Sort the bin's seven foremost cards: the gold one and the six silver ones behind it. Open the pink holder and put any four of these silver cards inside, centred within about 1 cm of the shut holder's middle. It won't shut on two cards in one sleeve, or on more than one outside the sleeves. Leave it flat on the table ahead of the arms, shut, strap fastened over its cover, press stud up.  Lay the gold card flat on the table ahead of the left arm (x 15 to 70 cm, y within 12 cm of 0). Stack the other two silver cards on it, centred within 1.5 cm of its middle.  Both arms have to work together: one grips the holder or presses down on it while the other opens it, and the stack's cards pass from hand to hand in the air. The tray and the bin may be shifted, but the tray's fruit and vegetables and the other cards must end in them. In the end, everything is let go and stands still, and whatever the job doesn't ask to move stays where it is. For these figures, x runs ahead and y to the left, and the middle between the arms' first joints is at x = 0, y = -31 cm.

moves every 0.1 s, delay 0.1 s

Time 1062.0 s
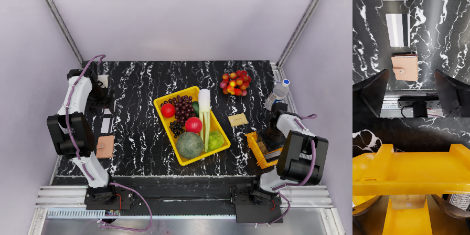C560 R600733348522597501531494405056 L418707379502598518600498501071

R500478511504500498490
R500482509504500499490
R500486509504501499490
R501487510505501498490
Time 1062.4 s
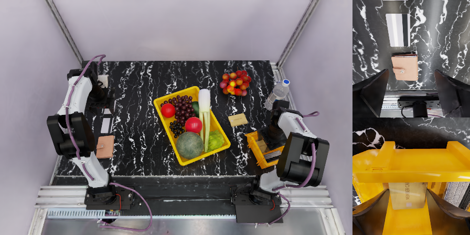C560 R600730348522597501532494405056 L418707379502598518600498501071

R501487512505501498490
R501487512506500498490
R501488511505500498490
R501493507503500499490
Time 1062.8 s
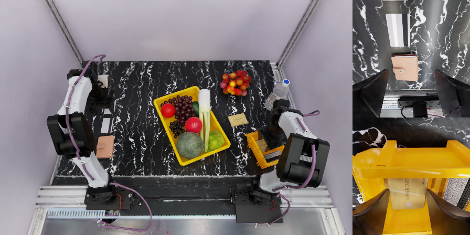C560 R600728349523597503532495405056 L418707379502598518600498501071

R500497503
hold
R500502499
R500502499
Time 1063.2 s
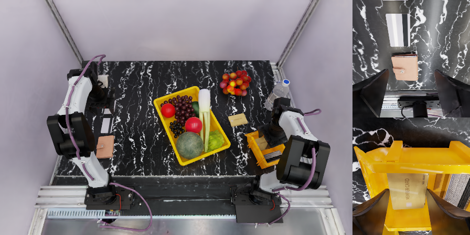C560 R600727350523597505532497405056 L418707379502598518600498501071

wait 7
R500494500
R500487500
R500478501
R500474501
R498471503
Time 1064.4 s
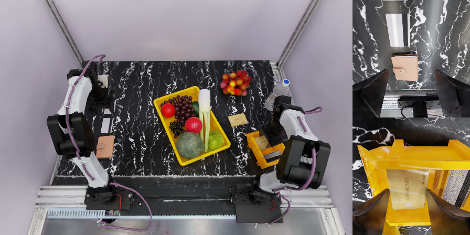C560 R600724351523597504532497405055 L418707379502598518600498501071

R496470505
R490474512
R486481518
R481493522
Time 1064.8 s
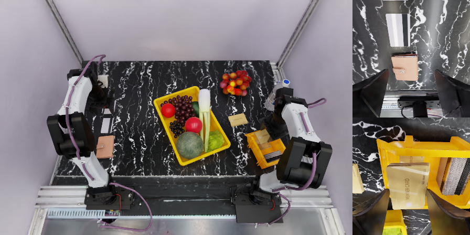C560 R599715355523597507533499406055 L418707379502598518600498501071

R480500525
R481502527499503500490
R481501530500504499490
R482500531501505499490
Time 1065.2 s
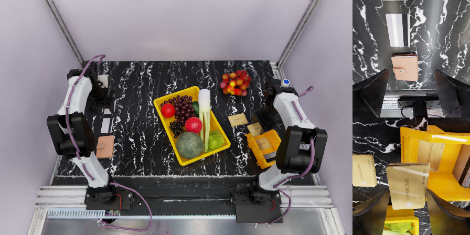C560 R592715364522597505534497406055 L418707379502598518600498501071

R482500533501505498490
R482500531500506499490
R482501530499506499490
R482501530499507499490
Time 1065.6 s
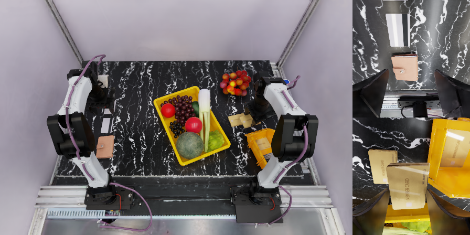C560 R585716375522597506532499405055 L418707379502598518600498501071

R482501529499508499490
R486505523499508498490
R489509518499508498490
R495515509499506498490
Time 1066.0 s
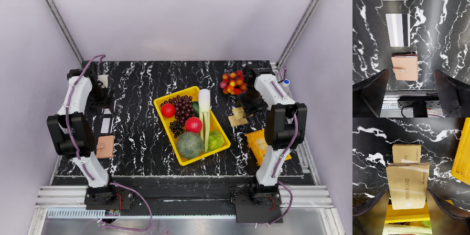C560 R578717386522597506528499404055 L418707379502598518600498501071

R498519505499504498490
R501522503
R503527501
R503532499
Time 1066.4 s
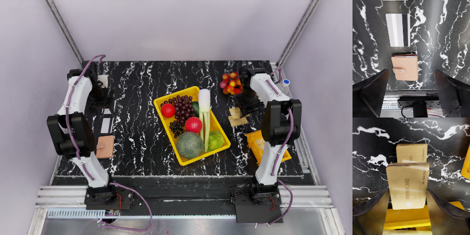C560 R576722388522597504524498403055 L418707379502598518600498501071

R503535498
R503528500
R503521500
R503515500
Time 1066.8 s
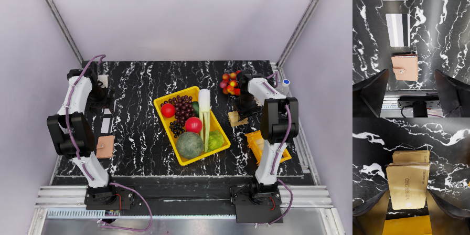C560 R576730387523597503524497403055 L418707379502598518600498501071

R503513498
R503512497
R503511495
R503509495
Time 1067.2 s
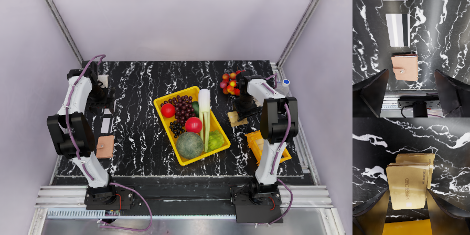C560 R576732389522597504524499403055 L418707379502598518600498501071

R503508494
R503507494
R503507494
R503506494
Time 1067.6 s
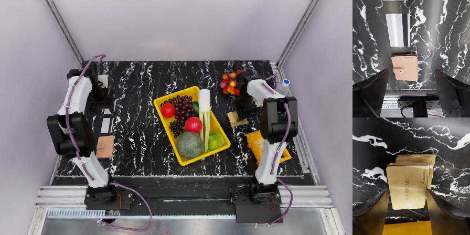C560 R576733388523597504524498403055 L418707379502598518600498501071

R502504497
R501502499
hold
hold
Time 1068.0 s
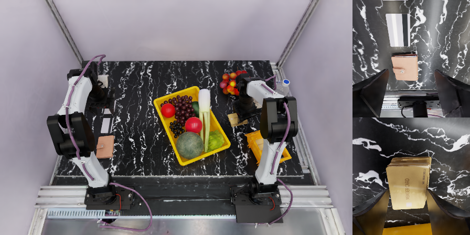C560 R577734387524597503524497403055 L418707379502598518600498501071

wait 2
R500500499
R500501498
R500501498500500500514
hold
R500499500500500500496
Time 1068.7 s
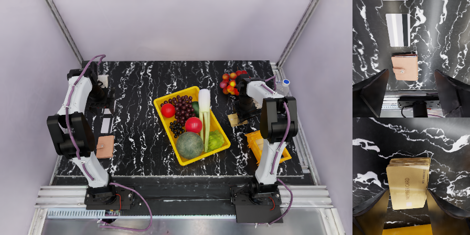C560 R577734387524597503523497403062 L418707379502598518600498501071

R500499500500500500488
R501499500500500500491
hold
hold
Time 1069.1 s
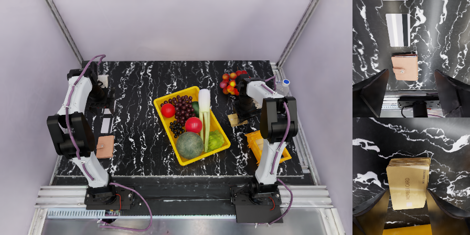C560 R577734387524597503523497403055 L418707379502598518600498501071

hold
R500499500500500500509
R500499500500500500509
R500499500500500500507
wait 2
